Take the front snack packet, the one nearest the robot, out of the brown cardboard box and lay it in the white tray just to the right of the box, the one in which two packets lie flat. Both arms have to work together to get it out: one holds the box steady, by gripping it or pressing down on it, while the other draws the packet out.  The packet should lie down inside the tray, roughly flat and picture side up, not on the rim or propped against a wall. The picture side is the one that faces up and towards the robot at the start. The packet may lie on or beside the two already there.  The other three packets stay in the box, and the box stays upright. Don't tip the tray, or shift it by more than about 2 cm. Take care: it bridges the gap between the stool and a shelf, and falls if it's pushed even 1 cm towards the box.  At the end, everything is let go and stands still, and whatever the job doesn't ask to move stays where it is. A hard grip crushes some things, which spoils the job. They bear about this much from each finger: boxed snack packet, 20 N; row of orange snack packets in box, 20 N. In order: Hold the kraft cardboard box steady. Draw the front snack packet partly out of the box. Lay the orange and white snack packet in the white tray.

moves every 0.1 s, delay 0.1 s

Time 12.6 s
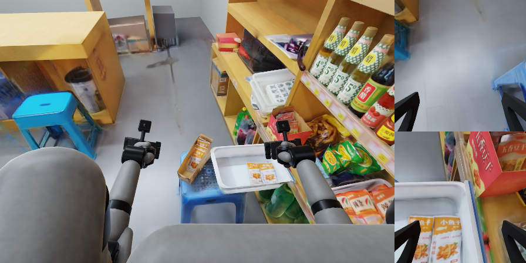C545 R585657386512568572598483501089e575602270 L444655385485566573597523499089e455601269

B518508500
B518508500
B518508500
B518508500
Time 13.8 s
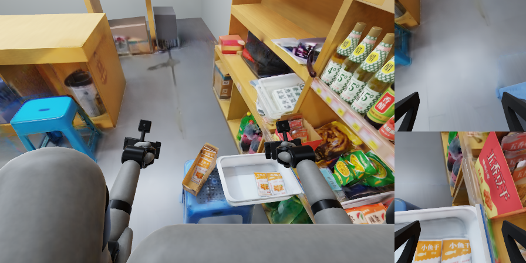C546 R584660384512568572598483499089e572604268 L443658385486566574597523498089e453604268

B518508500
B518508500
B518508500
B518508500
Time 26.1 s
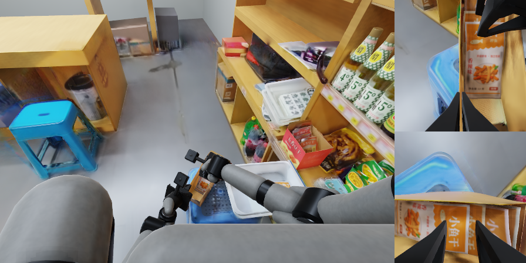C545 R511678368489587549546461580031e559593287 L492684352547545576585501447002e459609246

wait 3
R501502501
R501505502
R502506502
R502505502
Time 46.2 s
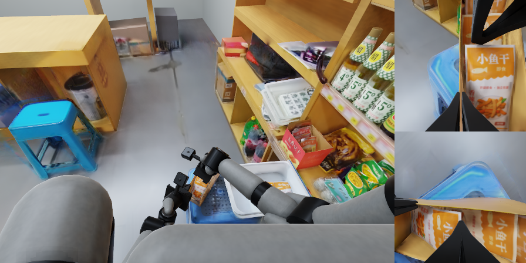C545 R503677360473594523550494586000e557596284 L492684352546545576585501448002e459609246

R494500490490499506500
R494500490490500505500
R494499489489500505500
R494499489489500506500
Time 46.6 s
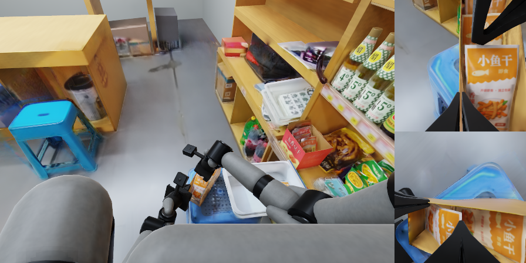C545 R502675359466593511550508586000e558594287 L492684352546545576585501448002e459609246

R494500489490499506500
R494500489490499505500
R494500489489500505500
R495502491493500503500
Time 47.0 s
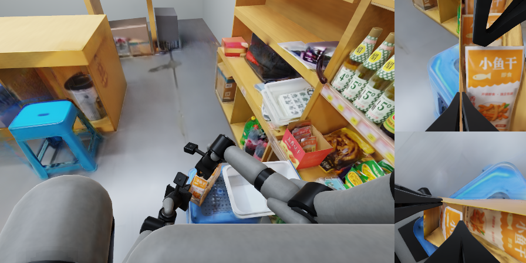C545 R500674357459591499549523584000e558592289 L492684352546545576585501448002e459609246

R497503493497499501500
R497504494
R497504494
R497504494
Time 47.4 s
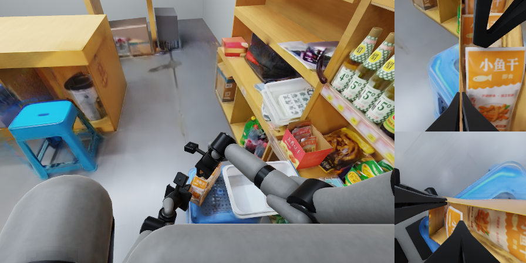C545 R500674357458591497548525584000e557591290 L492684352546545576585501448002e459609246

R497503494
R497503494
R497503494
R497504494
R497504494
R497503494
R497503494
R497503494
R498502495499500500538
R498502495499500500538
R498503494498500500528
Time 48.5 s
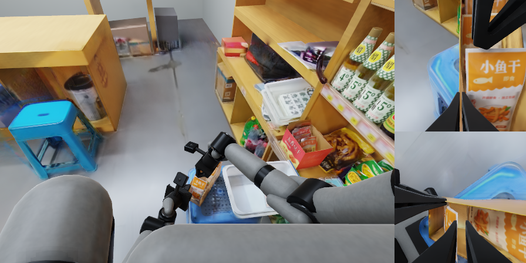C545 R500673357458591498548525584029e557591290 L492684352546545576585501448002e459609246

R499504493498500500509
R498504491495500502500
R498504489492500503500
R498504490491499504500
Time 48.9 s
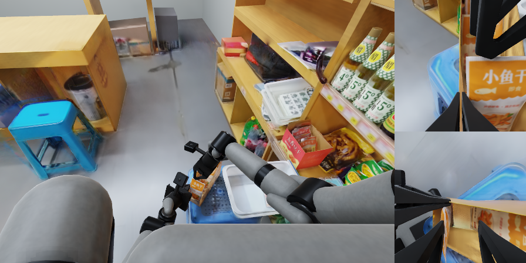C545 R499673356454589493547531582037e557590291 L492684352546545576585501448002e459609246

R499504490491499504500
R499505490491500504500
R499505491491500503500
R499505491491499503500
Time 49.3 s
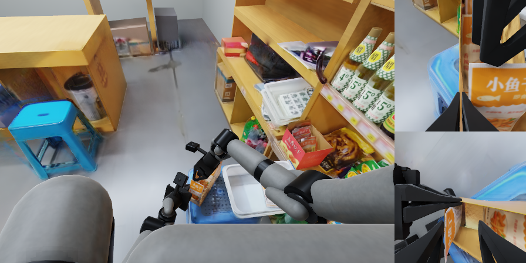C545 R498673353448583482544545578037e555587294 L492684352546545576585501448002e459609246

R499505492491499503500
R498505492492499503500
R498505493492499502500
R499505494496499501500
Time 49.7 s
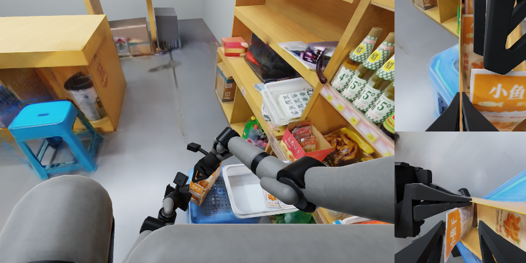C545 R497673352442576471540558571038e551583298 L492684352546545576585501448002e459609246

R500504495
R501505497
R502505499
R502505499
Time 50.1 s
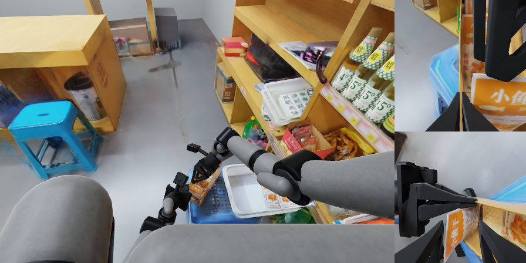C545 R497673350441575470539559570038e550581300 L492684352546545576585501448002e459609246

R502505499
R502505499
R502505499
R502505499
R502505499
R503505499
R503505499
R502505499
R502503499
R503501499
R503500500
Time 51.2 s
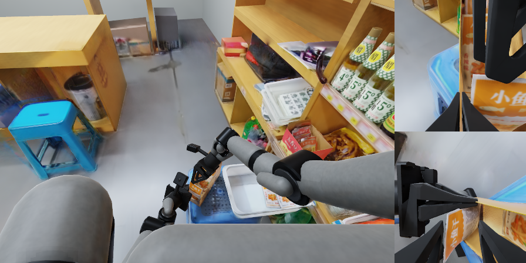C545 R496673350441575469539559570038e550581300 L492684352546545576585501448002e459609246

R504500502
R504499504502500497500
R504499505502500497500
R504498506503500498500
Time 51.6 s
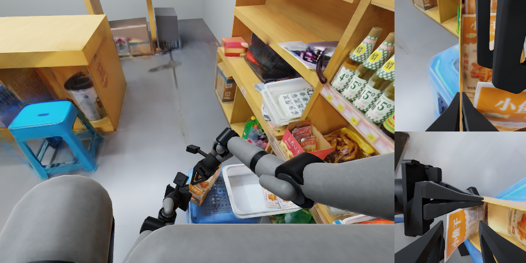C545 R497673348442575468539561569038e551582299 L492684352546545576585501448002e459609246

R501495509503500499500
R499494512504500499500
R498493512504500499500
R497493512504500499500
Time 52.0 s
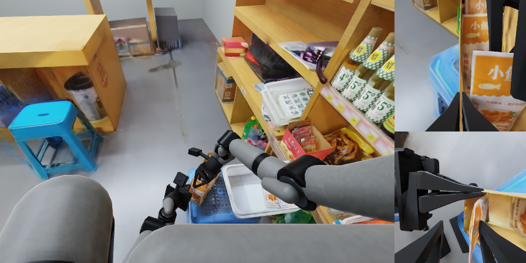C545 R498674346443575467540561568038e552583298 L492684352546545576585501448002e459609246

R499494512504500499500
R498494512505499499500
R498495510504499499500
R499496507
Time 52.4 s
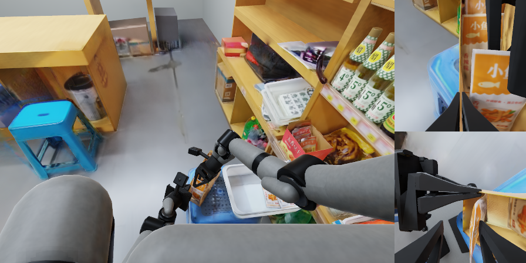C545 R498674348443576468541560569038e552583298 L492684352546545576585501448002e459609246

R499498504
hold
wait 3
R501501500504501498495
R502503501507501496495
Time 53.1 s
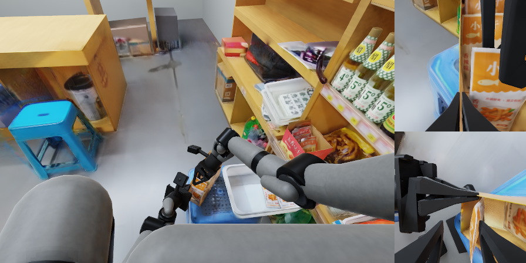C545 R498673350445579472542555572036e553584298 L492684352546545576585501448002e459609246

R502505497507501496493
R507510494506502494493
R506510493506502495493
R503506496507501496493
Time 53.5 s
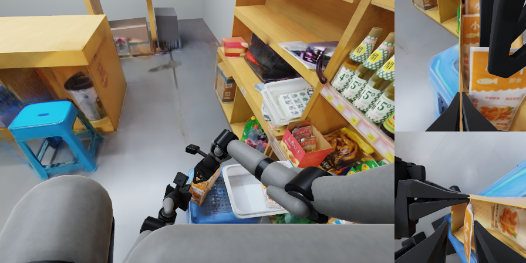C545 R499674351450585483546542578025e557588293 L492684352546545576585501448002e459609246

R503506495507501495493
R503508494506501495493
R503508494506501495494
R504507495507501495500
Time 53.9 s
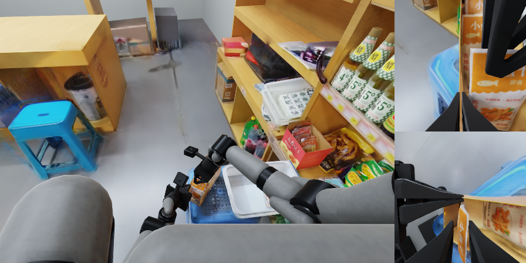C545 R499675351456590494549530582014e559592289 L492684352546545576585501448002e459609246

R503505495504501497500
R503505495
R503503497
R502502498
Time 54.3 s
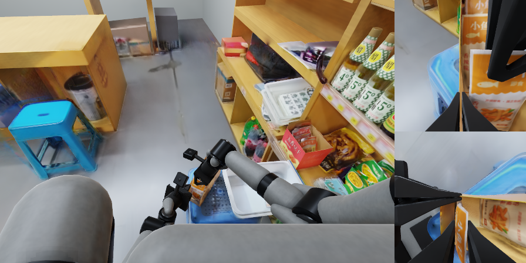C545 R499676350458591498550525583013e560594287 L492684352546545576585501448002e459609246

R503503498
R503503498
R502502497
R501501498
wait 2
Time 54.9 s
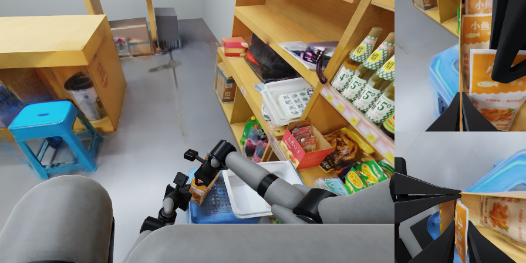C545 R500677350459591497551526582013e560594286 L492684352546545576585501448002e459609246

hold
R499500500500500500495
R499500500500500500495
hold
hold
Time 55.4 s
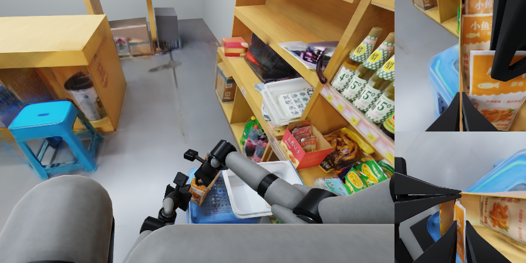C545 R500677350459591497551526582008e560594286 L492684352546545576585501448002e459609246

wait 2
R502494502
R503488504
R502480505504499498500
R503474506507499496500
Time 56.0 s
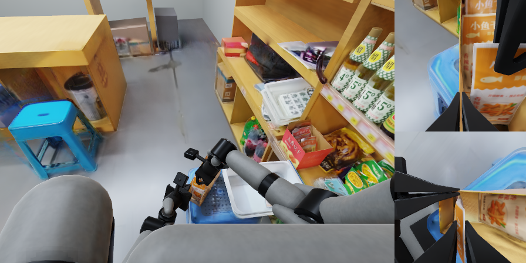C545 R501673350461592499551523583008e562594286 L492684352546545576585501448002e459609246

R502470506508500496500
R504469505508500496500
R503465503506500497500
R502462502505500498500
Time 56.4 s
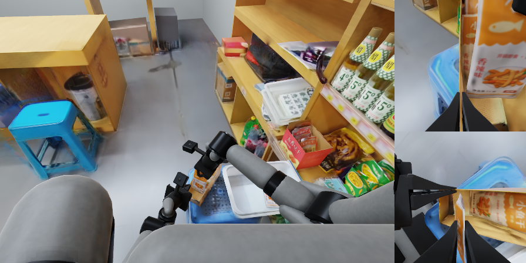C545 R502661352466594508552511584008e566593285 L492684352546545576585501448002e459609246

R501460504504499499500
R500460502504499499500
R500476501
R498492499
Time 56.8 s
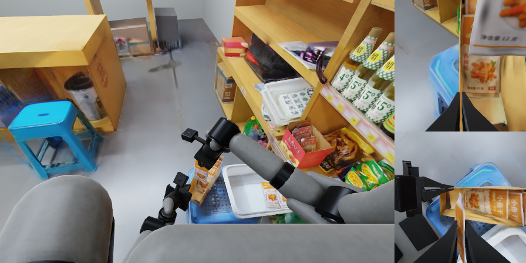C545 R502645354468593515552505585008e569591287 L492684352546545576585501448002e459609246

R499501498
R499502497
R499501497
R499501497
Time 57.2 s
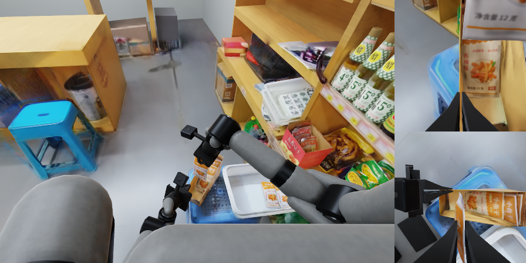C545 R502645354468593515552505585008e570591287 L492684352546545576585501448002e459609246

R499501498
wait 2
R513499500497505504500 L500500500500500500528
R526498500495511509500 L500500499500500500528
R535498501494514511500 L500500500500500500520
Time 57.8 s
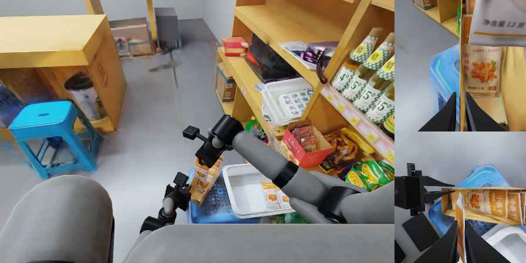C545 R507645354463592514558511581008e572593284 L491684352546545577585501448026e459609246

R531500496493513511500
R529500495493513512500 L501495502
R529499497494513512500 L503489504
R530500497494513511500 L503485506
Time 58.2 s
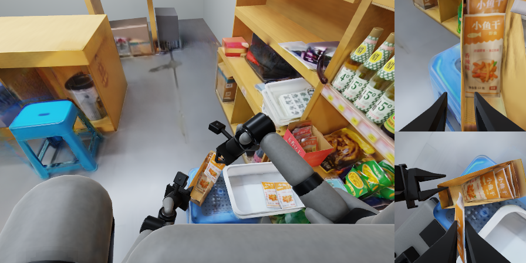C545 R521644354451586515570528566008e577598276 L492682353547545576585501447029e459609245

R528500496494512511500 L502487505
R528501497494512512500 L490487505
R528503497494513512500 L481483508
R528507497494513512500 L474483509
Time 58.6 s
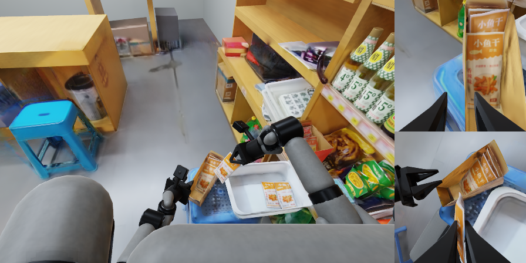C545 R534645354442579519575544549008e579601269 L490676356546545577585501448029e456608245

R527508498494513512500e503505487 L472483509
R527510499494513512500e503503490 L473483509
R532515501494513510500 L473482510
R533519499494513511500 L484490506
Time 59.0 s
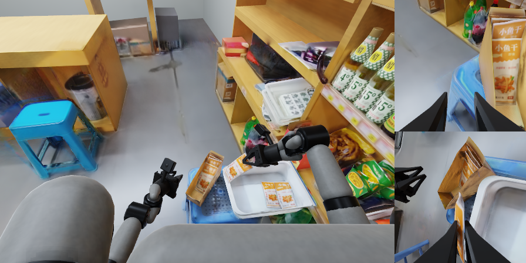C545 R547648355433571524574559531008e579603265 L478671359546546576585500448029e451607244

R528519499494513512500 L496495503
R526519500494513512500 L503498500
R525519500495513513500 L503499500
R521521501496512511500 L503499500
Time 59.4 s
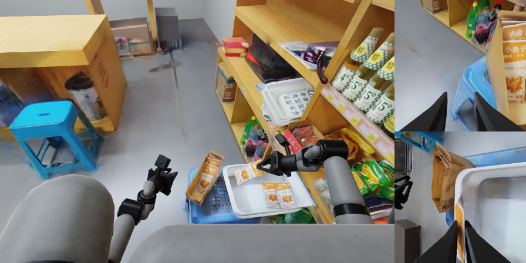C545 R559656355428561532567573512008e579604264 L476669360545546577586501448029e449606244

R517524501496511510500 L503499499
R508527501497508508500 L502499500
R505528504499506506500
R502527505499504504500
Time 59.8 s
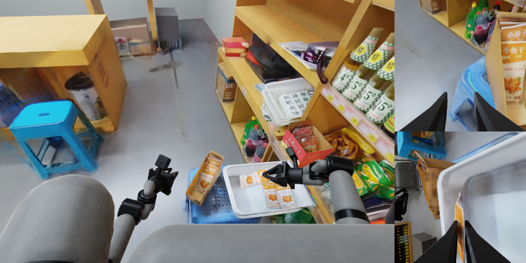C545 R564669354426555538559580499008e577604266 L476669360546545576585501448029e449606244

R501524503499503503500
R501517504500502502500
R500513504500502502500
R501511504
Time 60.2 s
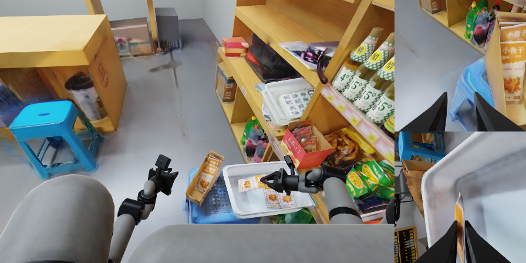C545 R565678354425553540557582496008e576602271 L477669360546545576585501448029e449606244

R500509503
R500507503
R499502503
R499502502
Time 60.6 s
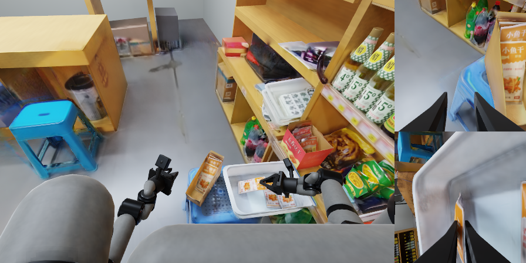C545 R565682354425553540556582495008e576600275 L477669360546545576585501448029e449606244

R500504502
R500506502
R499506502
R498504502
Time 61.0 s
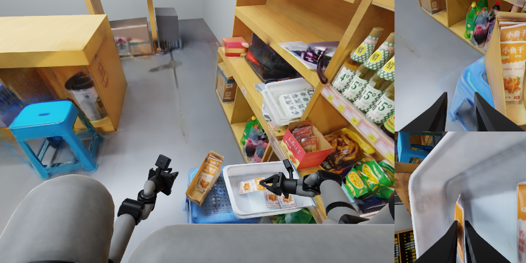C545 R565684355425553540556583496008e577599277 L477669360546545576585501448029e449606244

R498502500
hold
hold
hold
R499501500500500500540
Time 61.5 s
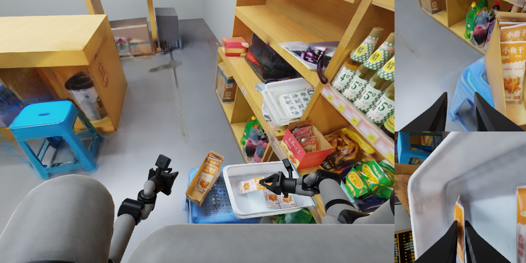C545 R565684355425553541556582496008e577598278 L477669360546545576585501448029e449606244

R499501500500500500540
R500500500500501501540
R501499500500501501524
R500500500500500500512
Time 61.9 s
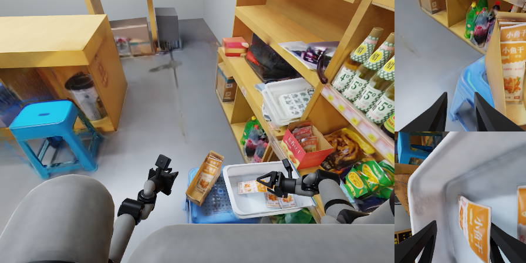C545 R565684356425553541556583496062e576598278 L477669360546545576585501448029e449606244

hold
hold
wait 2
R503502500500500493500
R507504499499500487500
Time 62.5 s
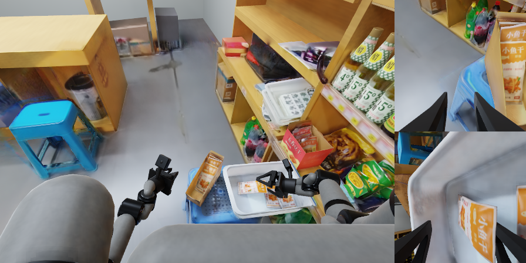C545 R566685355427555541558581496064e576599277 L477669360546545576585501448029e449606244

R507504499498500484500
R506504498498500483500
R504495498499500486500
R504487497498500489500
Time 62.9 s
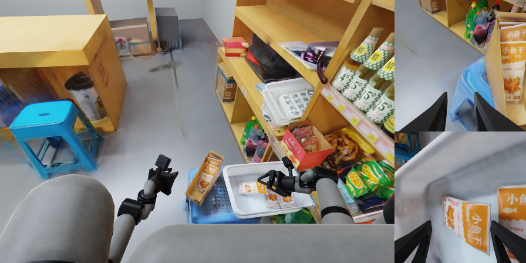C545 R568684355441570540574567494064e573604270 L477669360546545576585501448029e449606244

R504478498499500491500
R503471500500500493500
R499463500500500496500
R497458499
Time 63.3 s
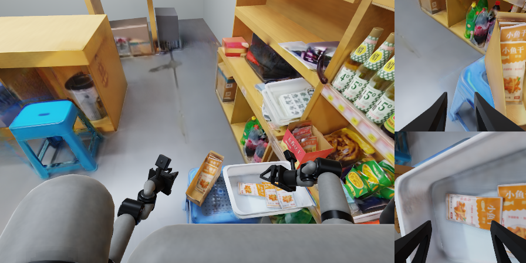C545 R569673354448576539580559493064e571606264 L477669360546545576585501448029e449606244

R496454501
R497454501
R498473501
R499492501
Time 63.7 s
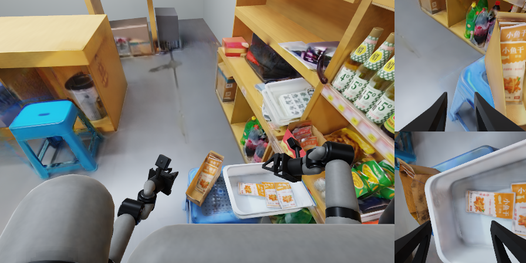C545 R567655355447575539581559495064e570607263 L477669360546545576585501448029e449606244

hold
R501501498
R501501499
hold
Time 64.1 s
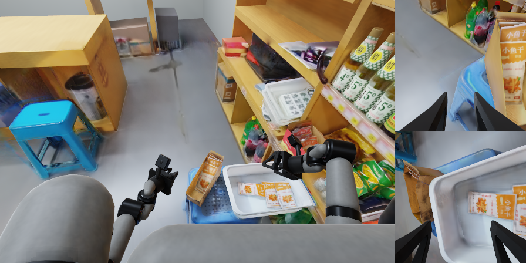C545 R567656355448576539581559494064e570607263 L477669360546545576585501448029e449606244

hold
hold
hold
hold
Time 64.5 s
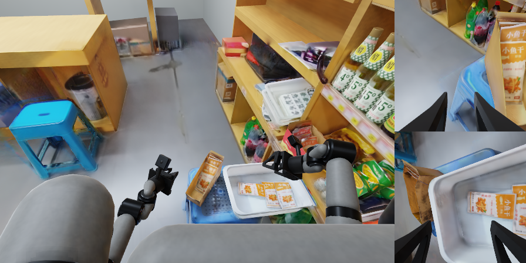C545 R567656355448576539581559494064e570607263 L477669360546545576585501448029e449606244

hold
hold
hold
hold
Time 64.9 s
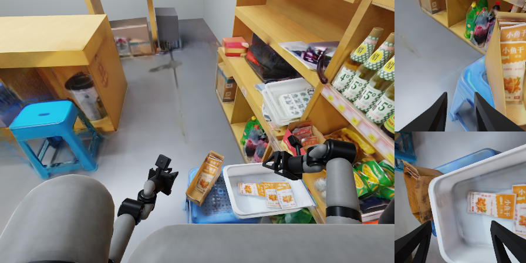C545 R567656355448576539581559494064e570607263 L477669360546545576585501448029e449606244

hold
hold
hold
hold
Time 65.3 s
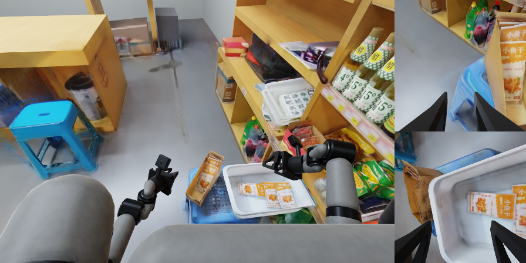C545 R567656355448576539581559494064e570607263 L477669360546545576585501448029e449606244

done
